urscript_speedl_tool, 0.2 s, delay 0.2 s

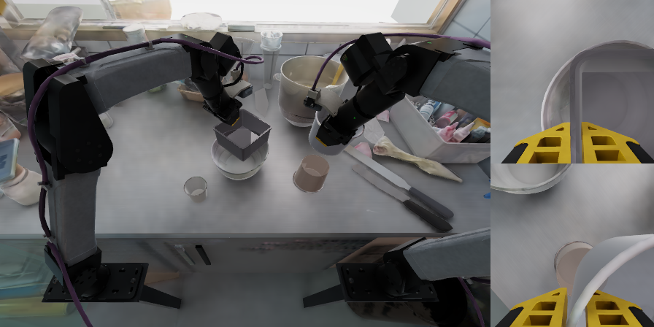R 199 361 369, -27 92 29, 62 -7 78, 8. L -38 404 481, 28 92 27, 73 -2 -69, 3. Camera 568, 1 79 61, 100 -1 0

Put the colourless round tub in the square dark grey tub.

speedl(in_tool([0.000, 0.000, 0.000, 0.00, 0.00, 0.00]), a=5) # right
rq_move(248) # right
speedl(in_tool([-0.036, -0.003, 0.057, 0.00, -0.01, 0.00]), a=5) # left
rq_move(255) # left
